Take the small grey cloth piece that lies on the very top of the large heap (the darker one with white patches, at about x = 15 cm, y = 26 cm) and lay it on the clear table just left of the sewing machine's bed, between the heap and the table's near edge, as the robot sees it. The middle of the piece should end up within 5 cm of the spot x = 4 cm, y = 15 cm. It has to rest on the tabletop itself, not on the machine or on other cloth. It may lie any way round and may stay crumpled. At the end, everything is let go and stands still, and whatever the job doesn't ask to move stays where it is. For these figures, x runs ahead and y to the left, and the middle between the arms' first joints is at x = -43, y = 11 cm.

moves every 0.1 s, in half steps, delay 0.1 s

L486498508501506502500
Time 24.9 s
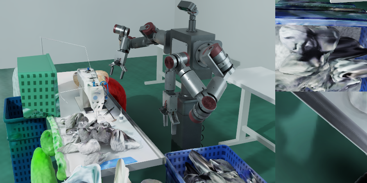C520 R459684823475596491415483550082e477639879 L539684603502600500468500595083e576636575

R495496498 L472496516502510504500
R495496498 L441492534501520508500e467474503
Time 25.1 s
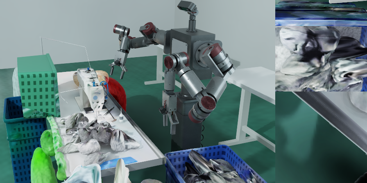C520 R459684823475596491415483550082e477639879 L538684604501600500471500596083e574636576

R497498499 L415490550503530512500e452464510
R497498499 L393486561504538514500
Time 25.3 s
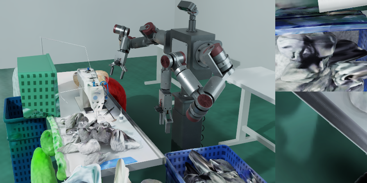C520 R459684823475596491415483550082e477639879 L531683608499600501480498598083e570634577

R497498499 L382486570504544515500
L375488578505550517500
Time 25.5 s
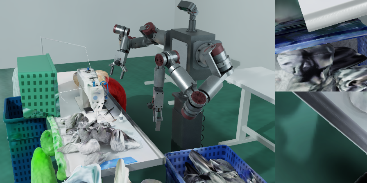C520 R459684823475596491415483550082e477639879 L520682614495600503496497600083e564631580

L375490578506552519500e440480543
L376494577506554519500e448480542
